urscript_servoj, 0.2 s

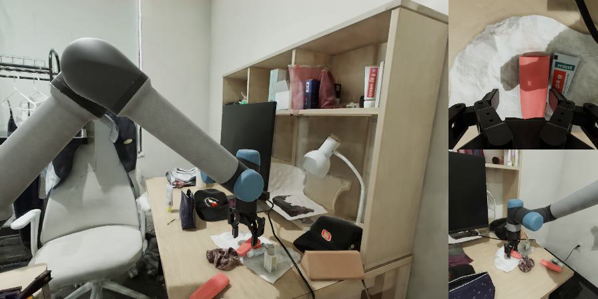R joints -188 -50 88 -128 -90 -24, 693 36 38, 0 0 -100, 28 -96 0, 66. Camera 238 -494 445, 56 82 -15, 83 -56 3
servoj([-3.2838, -0.8738, 1.5377, -2.2315, -1.5721, -0.4256])
rq_move(57)

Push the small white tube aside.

servoj([-3.2833, -0.8623, 1.5450, -2.2477, -1.5697, -0.4213])
